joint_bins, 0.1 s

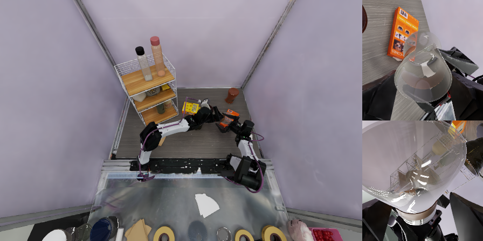R joints -21 57 19 14 -52 109, 288 -249 175, 80 54 -26, -52 41 -75, 86. L joints -61 114 89 4 -9 -55, 293 -217 202, 59 -72 -35, -31 -61 73, 72. Camera -155 16 951, 49 2 -87, 0 -100 -2

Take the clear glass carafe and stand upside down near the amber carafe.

129 129 128 127 128 127 254 128 129 128 129 129 128 91
